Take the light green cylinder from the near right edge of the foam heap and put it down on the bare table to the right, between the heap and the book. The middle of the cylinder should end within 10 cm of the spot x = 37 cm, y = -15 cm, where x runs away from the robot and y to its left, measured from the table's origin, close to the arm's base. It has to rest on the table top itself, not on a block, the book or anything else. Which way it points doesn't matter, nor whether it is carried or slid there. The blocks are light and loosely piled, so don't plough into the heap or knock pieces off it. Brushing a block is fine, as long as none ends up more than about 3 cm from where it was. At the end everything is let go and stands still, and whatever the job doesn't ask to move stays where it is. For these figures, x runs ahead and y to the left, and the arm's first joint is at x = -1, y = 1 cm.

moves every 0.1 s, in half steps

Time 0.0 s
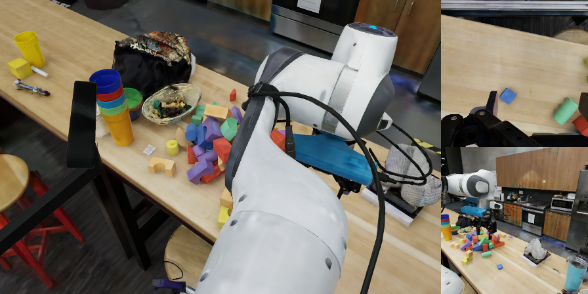C547 R547650358491599488412498547088e499594260

R493514524502488500500
R486528545504476500500
R471554587508456498500
R460574616508440498500
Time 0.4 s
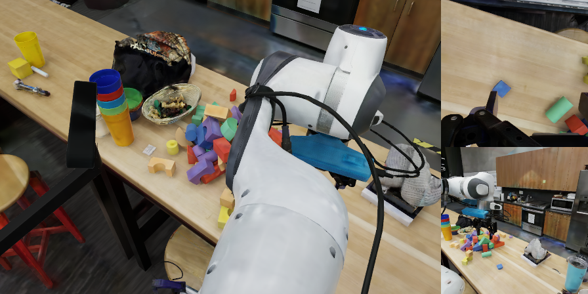C547 R546654364494599491406498535088e502593261

R451590634508432498500
R449600639508428500500
R451606636508426500500
R453610630510426501500
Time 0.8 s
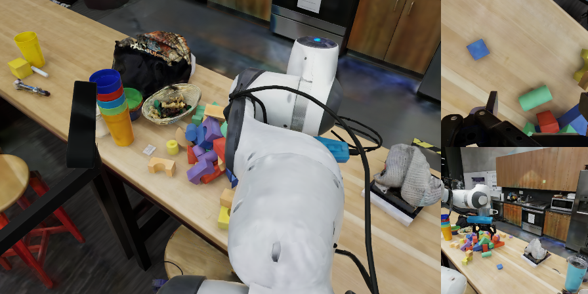C547 R539668384499600494400499499088e510587272

R458618618510426501500
R460626608510426501500
R470618581508442500500
R479610559506456500500
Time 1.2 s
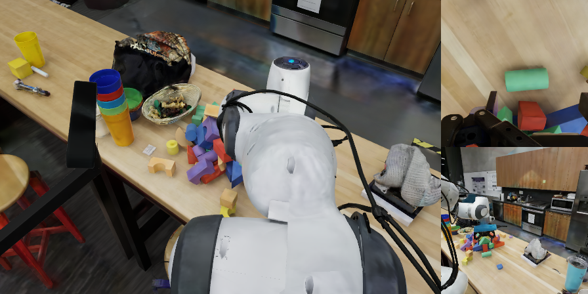C547 R534687399500600499406500466088e515583286

R488582533504474500500
R493558520502486500500
R495530510502494500500
R496510506
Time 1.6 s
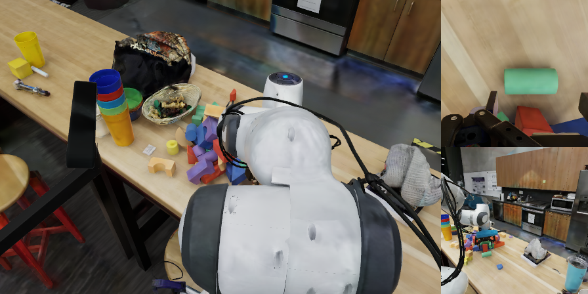C547 R533697402500600498409499459088e517582294

R496500504
R496496504
R496496504
R496496504
R496498502
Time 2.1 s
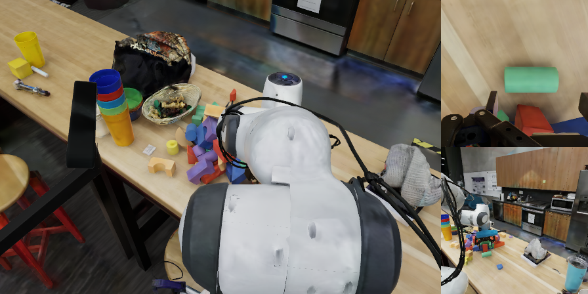C547 R533697402500600499409500458088e517582295

hold
hold
R500498496
R502498496
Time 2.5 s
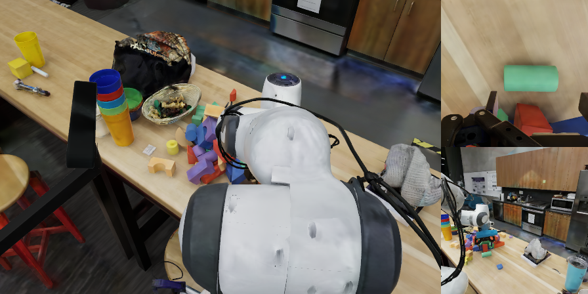C547 R532697402500600499409500458088e517582295

R502496496
R502496498
R504522500
R504542502
R506556502
R504550504
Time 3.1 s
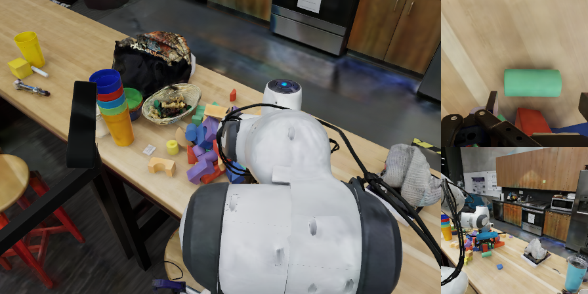C547 R533701402500600501409501458088e517582295

R504550506
R503546510
R503544510
R501542510
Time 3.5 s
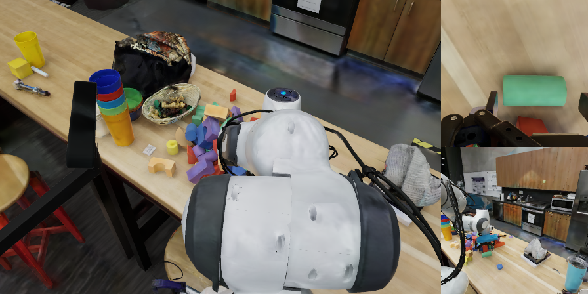C547 R533705401500600501409501458088e517582298

R502540508
R502536508
R502534508
R502534508
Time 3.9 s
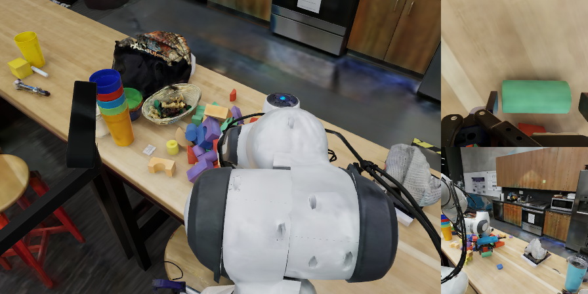C547 R533709401500600501409501458088e518582300

R502532508
R502526508
R502520508
R502516508
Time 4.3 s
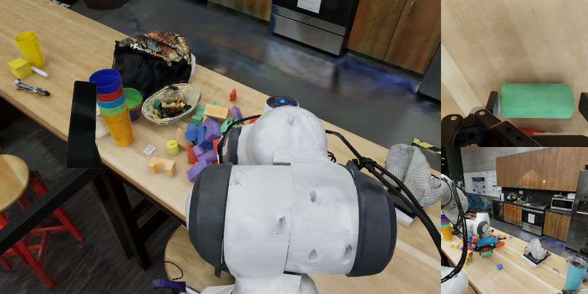C547 R533711401500600501409501458088e518582302

R501514510
R501514510
R501514510
R501510510
R502504508
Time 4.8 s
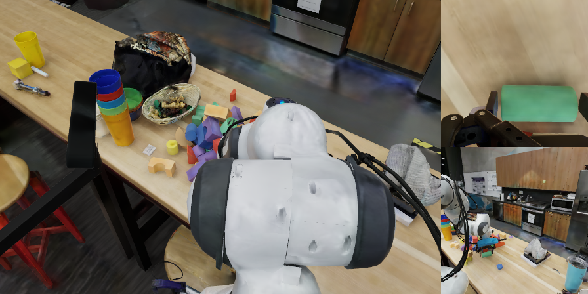C547 R533713402500600500409500458088e518582304

R502500508
R500496504
R500496500
R500496496
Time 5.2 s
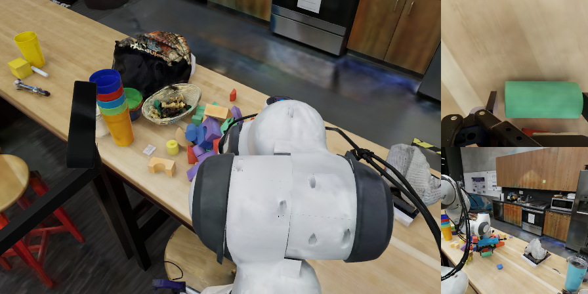C547 R533713403500600500409500458088e519582305

R500498494
R500498494
R500498494
R500498494
R500498494
R500498494
R500498494500498500460
R498498494500498500460
R498498494500500500460
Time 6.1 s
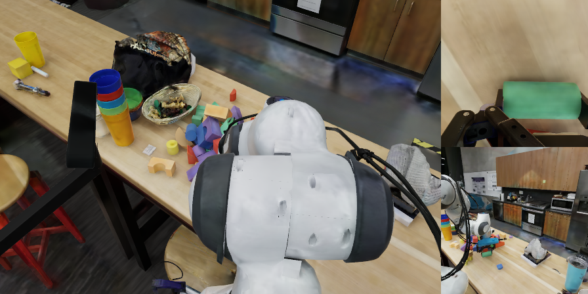C547 R533713403500600500410500457073e519582305

R498498494500500500460
R498496496500500500460
R498496496500500500460
R498496496500500500460
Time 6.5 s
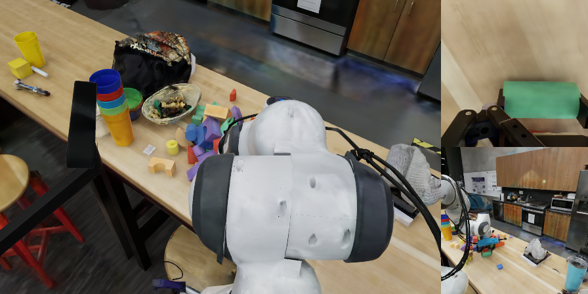C547 R533713403500600500410500457071e519582305

R498496496
R500498496
hold
hold
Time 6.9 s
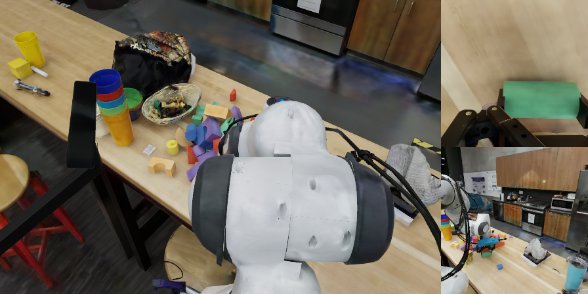C547 R533713402500600499410500457071e519582304

R506476498
R510454497
R547426476
R582404460
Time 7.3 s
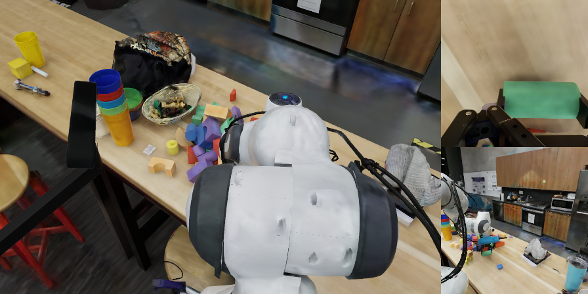C547 R535707400500600499410499457071e518582299

R621410442
R642424429
R652452422
R653476418
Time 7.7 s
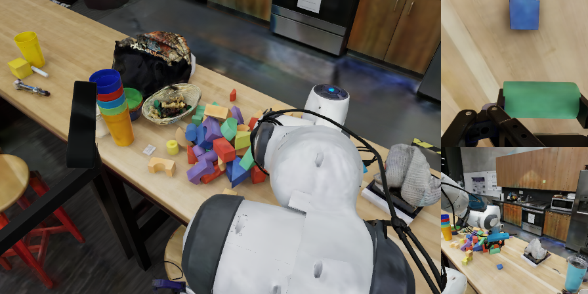C547 R556696390498600500409499458071e517582287

R651500418
R651512418
R648532422
R648546426
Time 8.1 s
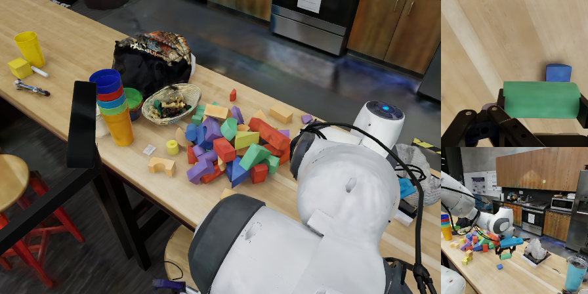C547 R577696376498600501409498458071e518583284

R627564443
R610578460496500494490
R581582480494500494490
R562578493494498492490
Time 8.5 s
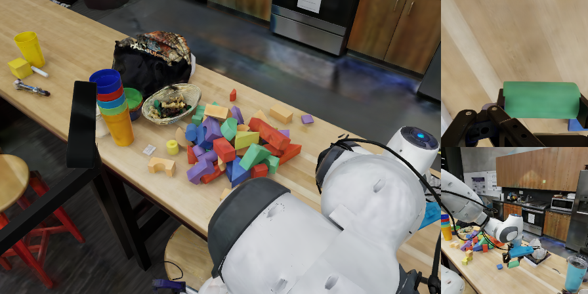C547 R589704368497600502409498458071e521583287

R546564502494498492490
R538552506494498494490
R532534508496500494490
R530524508496500494490
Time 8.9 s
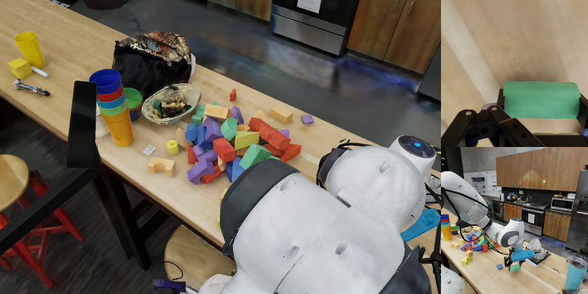C547 R591710367498600501410498457071e524582292

R528516509
R526514509
R526514509
R526514509
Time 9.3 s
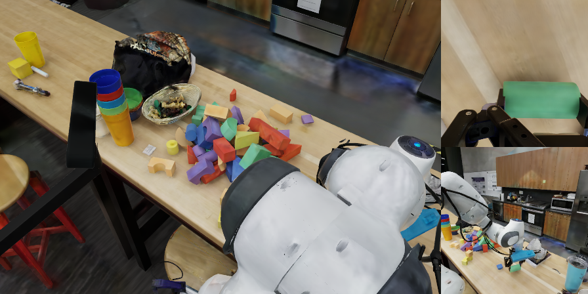C547 R591710368499600501410499457071e524582293

R524514507
R520510505
R516506503
R510500501
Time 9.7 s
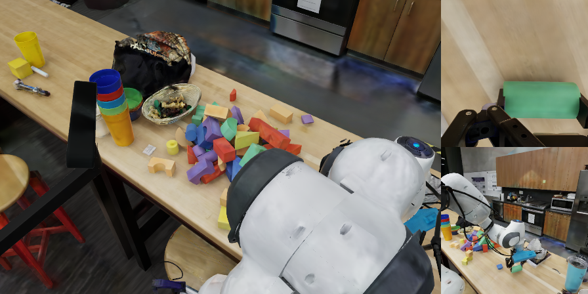C547 R594712368500600500410500457071e526582296

R504498500
R500496500
R496496498
R496496498
R496496498
R496496498
R496496498
R496496498
R496496498
R496496498
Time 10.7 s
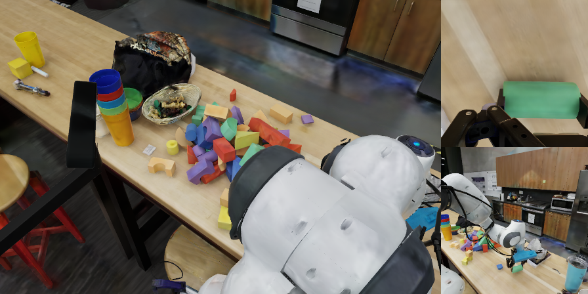C547 R595712368501600499410500457071e526582297

R496496498502500502517
R496496498502500502517
R496496498502500502517
R494496500502500500514
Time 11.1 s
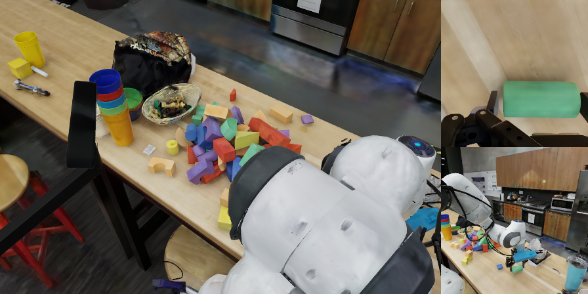C547 R595712368501600499409500458087e526582297

R494498500
R492498500
R494500498
R494502498
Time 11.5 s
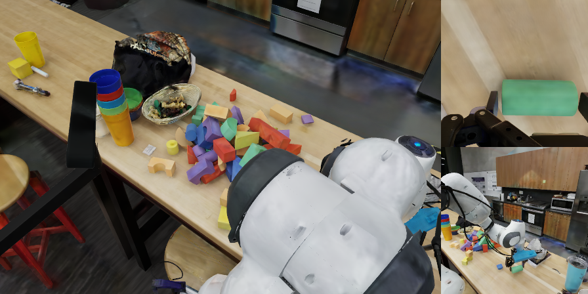C547 R594712368501600500409501457088e526582296

hold
hold
hold
R502452502
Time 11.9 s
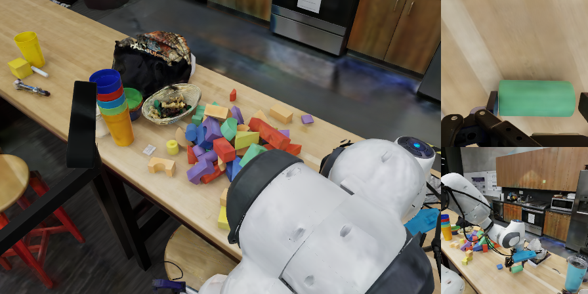C547 R594712368500600500410500457088e525582295

R502404502
R502360502
R504332502
R504372500
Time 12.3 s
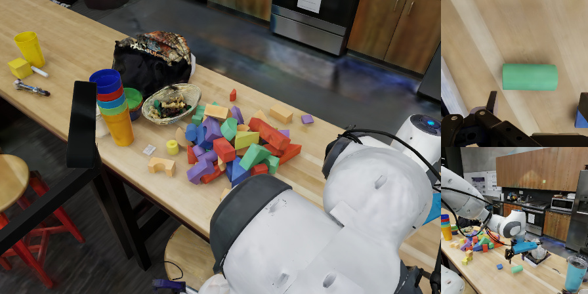C547 R594694368499600501410500457088e521583286

R504424500
R504476500
R504502500494502500500
R506510502492502500500
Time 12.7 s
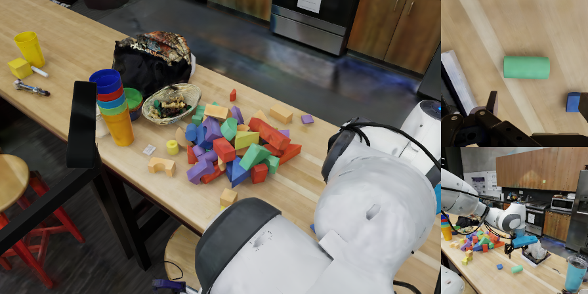C547 R593687368500600503410501457088e518584280

R506510502492502500500
R508508504494500500500
R510508505
R510504505
